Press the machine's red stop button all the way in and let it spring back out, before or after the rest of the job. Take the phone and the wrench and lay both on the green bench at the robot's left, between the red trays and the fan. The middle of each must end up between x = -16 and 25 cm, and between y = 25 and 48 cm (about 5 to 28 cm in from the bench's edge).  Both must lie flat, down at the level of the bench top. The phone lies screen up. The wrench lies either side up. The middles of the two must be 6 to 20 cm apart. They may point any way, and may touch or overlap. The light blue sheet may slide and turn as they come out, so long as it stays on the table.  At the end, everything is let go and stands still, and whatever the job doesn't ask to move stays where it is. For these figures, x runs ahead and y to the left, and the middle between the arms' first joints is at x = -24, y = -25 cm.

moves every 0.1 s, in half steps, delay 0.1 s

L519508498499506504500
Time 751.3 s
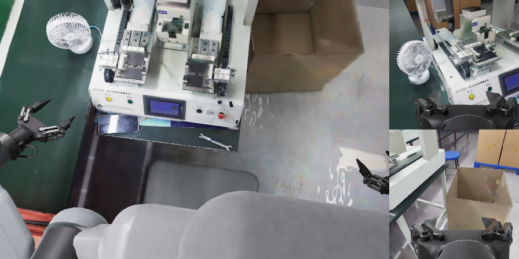C577 R623716285477559578596500528090e575697166 L405710317539555573587503451089e411693188

L536516495498512508500
L578532490497524514489e476470477
L607546486496534520489e464460476
L631554479493542523484
L633554479493544525490
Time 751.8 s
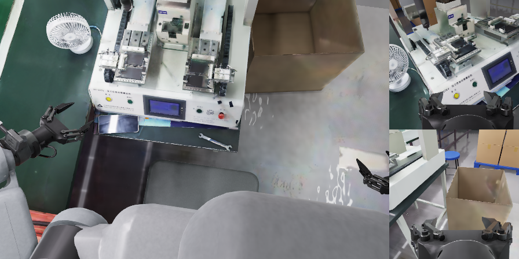C577 R623716285477559578596500528090e575697166 L424719314546564562573513433077e406689187

L637552480495544523486
L635552480495544523490
L637552480495544523486
L637552482495544523490
L637552480495544523486
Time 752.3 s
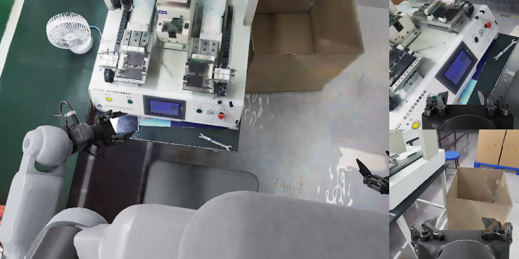C577 R623716285477559578596500528090e575697166 L457734309548578540538522410056e396687200

L635552480495544523490
L635552480493544523485e512548635
L631554481493542523490e542560638
L636552484495542523485
L632556483495546525490
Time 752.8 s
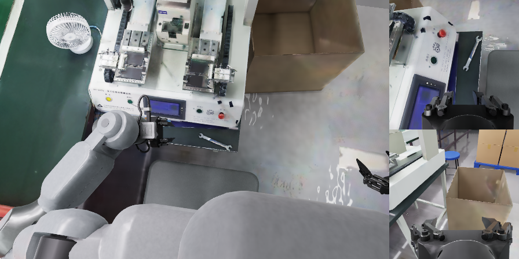C577 R623716285477559578596500528090e575697166 L490748304540590519497522402036e398696231

L622564491493542523490
L610574501493538521495e611540603
L575562504497526516500e587526563
L546544504498516512500
L518522504499508506500
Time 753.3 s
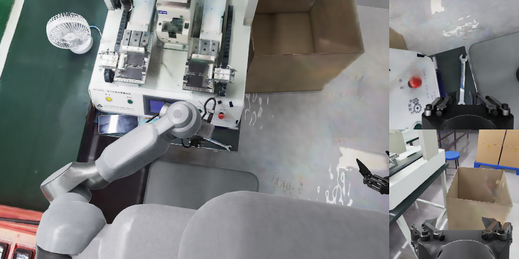C577 R623716285477559578596500528090e575697166 L513763303528596505466515407027e417704255

L508506502
hold
hold
L509516498
L517532495
L518544492
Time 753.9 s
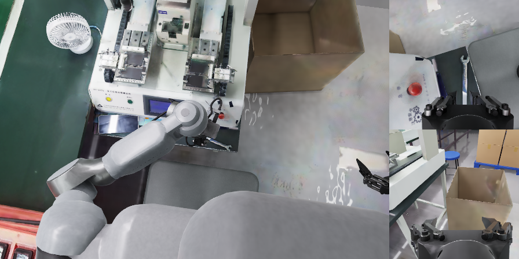C577 R623716285477559578596500528090e575697166 L516766303528596505465515407027e420705256

L512548492
L505536495
L503522495
L502510498500502500494
L503508497498502500494
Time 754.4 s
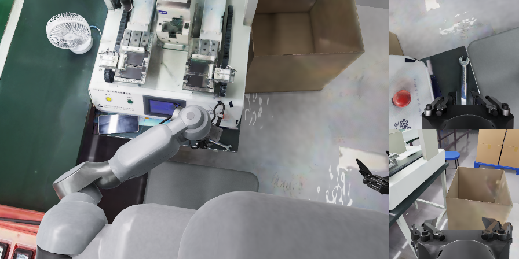C577 R623716285477559578596500528090e575697166 L517773303528596505465515408025e423707254

L503508497498500500475
L500508498500500502478e511506488
L500504498500500502488e509506488
L500502498500498500491
L499490496500500500491
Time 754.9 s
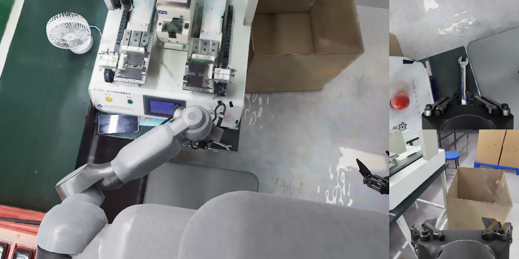C577 R623716285477559578596500528090e575697166 L517774303528596505465515408010e423707254

L499476496498500500491
L491450496
L486432499
L487440503
L493454505
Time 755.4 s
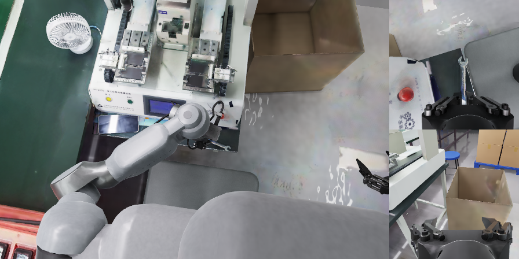C577 R623716285477559578596500528090e575697166 L515764301528596503464513407010e421706255

L495476503
L499490504
hold
hold
hold
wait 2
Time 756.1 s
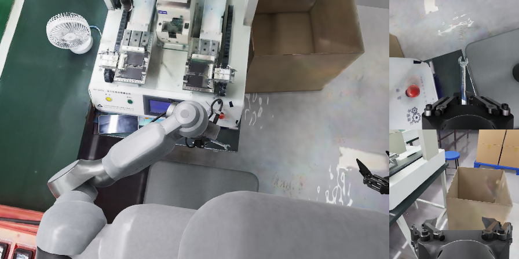C577 R623716285477559578596500528090e575697166 L514761301528596504465514408010e418705256

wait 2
R491504506497502503495 L481496502
R481506512496502507495 L462492504
R455512529492504517483e521482486 L420486510
R436518544486506526485e542466474 L391480514
R412528547481504531473 L369476521
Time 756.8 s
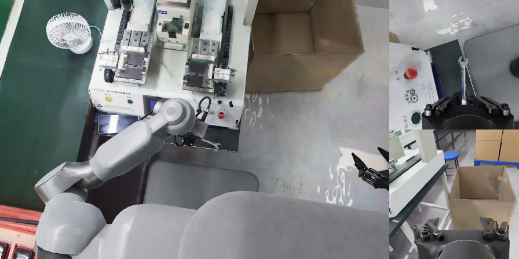C577 R616718291473559576596514523074e582691163 L499758303527596503464513408010e408699253

R407532552478504534481 L369474519e390430477
R389554542469504538472e693312467 L367474521e388414478
R373564541464504544481e670358520 L362474522
R364566535467504540477e623418546 L365474520
R371556530473504531485e576476557 L365476520
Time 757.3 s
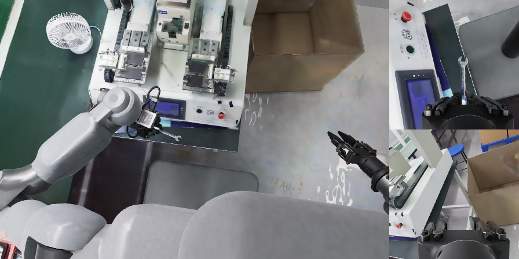C577 R594725304461560569588546510037e607669159 L465751308528596504464514408010e383680246

R380538526483506523486 L365478520e422386473
R388526527490508518493 L359478521e427374478
R384524525492508519491e511530537 L355482527
R387524523492510517494e516524542 L361486530
R385530512491508514492 L361492538
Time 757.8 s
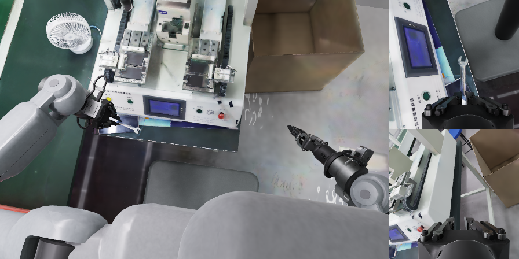C577 R567734310457562566580560495019e613674169 L432745314529596504464515408009e368656240

R383526514492508517494 L360496544
R384522518492510519492e481558543 L361500550
R386520519492512519494e467564542 L362502555
R384524516492510517494 L367502558
R382524518492510519500 L371504557
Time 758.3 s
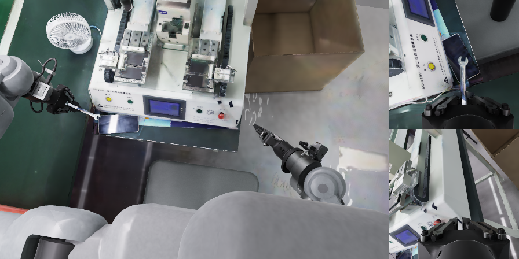C577 R540742313456562565570569482008e606687177 L398744326528596503463514408009e367649241

R394522518492510517500 L399516544
R404518519493510515500e378574505 L424528533
R430512512496506511495e383556492 L456538515
R449504510498506512495 L474538505e505506513
R478502506499504506500 L492530500e500494508
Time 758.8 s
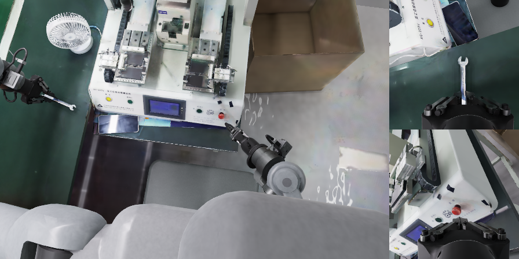C577 R521747316454561565561575474000e586702180 L381751333528596504464514408009e370658246

R491502502e469508493 L494520499
Re473506492 L498508502500500500517
L502502500500500500517
L504482499500500500519
R500504498 L506464499500500500509e486460497
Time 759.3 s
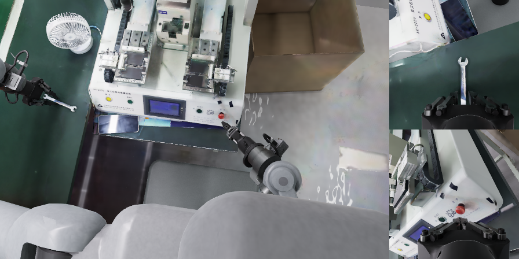C577 R520747316453560565560575474000e581703179 L381752333528596504465514408026e369653246

L523460488506496501517e474426478
L544466475511492504514
L581488446514488509529
L567502453511494506522
L584516430509494508514
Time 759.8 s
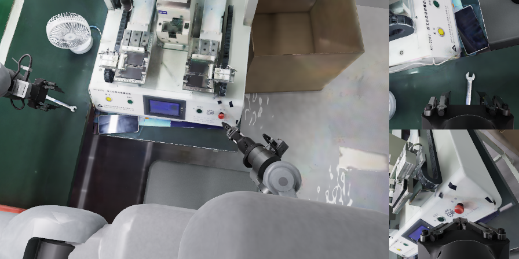C577 R520747316454560565560575473000e581703179 L392745328523596517472523407060e364630243

L599518429520480510523
L626518406520482510520e514420521
L605544420515486507520
L577564447511490504510
L541588478510490502506
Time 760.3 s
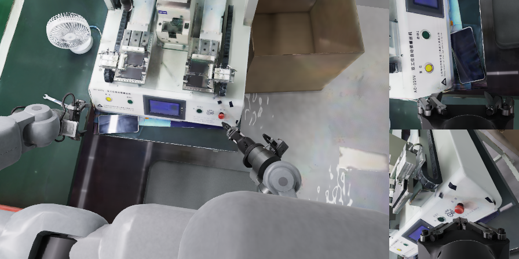C577 R520747316454560565560575473000e581703179 L413753315509592538485539409087e365620244

L517602495508490502500
L499586504506492501500
L495564503503494503500
L494532501
L500510500
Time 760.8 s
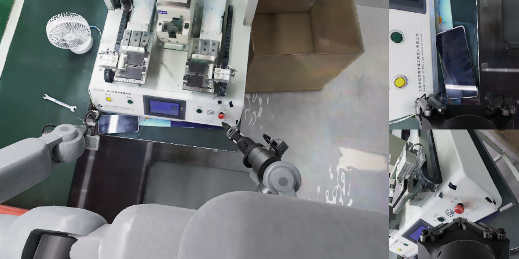C577 R520747316454560565560575473000e581703179 L416771315505590543489543410088e365644238

L497500503
hold
hold
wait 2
R499506512 L501514506
R497512526 L499526512
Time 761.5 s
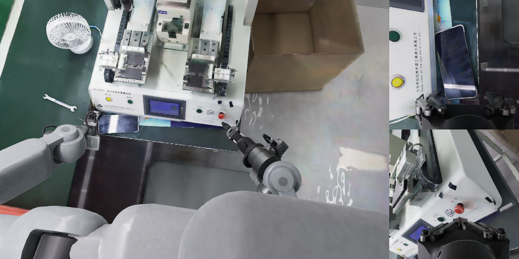C577 R520748316454561565561575473000e581704180 L415772316505590543489543411088e366647238

R498510528 L499532512
R497506522 L497530514
R499502514 L499526512
R498500510 L498522510
R500500508 L499512496498496500500
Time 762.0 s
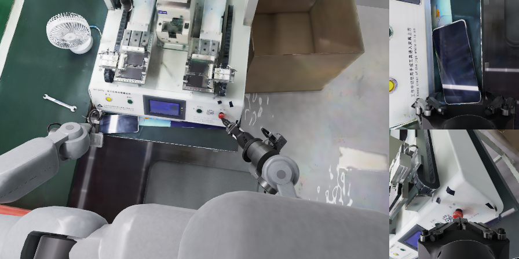C577 R520750321454561565561575473000e580705183 L416779319505590543489543410088e367654237

R498500508 L499504485496494499500
R499500506 L501498476492492498500
R501500506 L500494469488490499500
R503500507 L505492468478482499500e505514495
R503500507 L510490473470474498500e512534501
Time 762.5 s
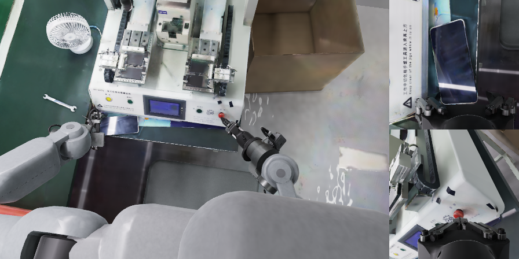C577 R519750321453561564560575473000e580705183 L415778313501594533498533406089e368656237

R501494496 L516486483470470498500
R501488486 L515486485472470498500
R511470468500502500514 L514488491478476497500
R524458454500502500510 L510492492480482498500
R528456453500500500528 L505496495488490499500
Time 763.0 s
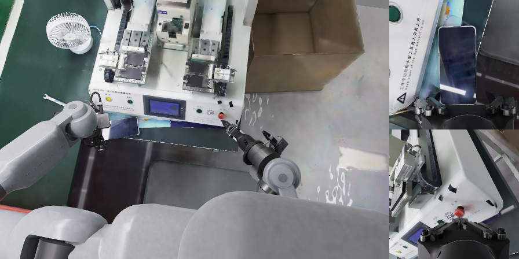C577 R521745316454560565560576473009e581703179 L418775309498600509521509403089e372664239

R530462455500500498521 Le514532481
R520478474500500498514
R506492489
hold
hold
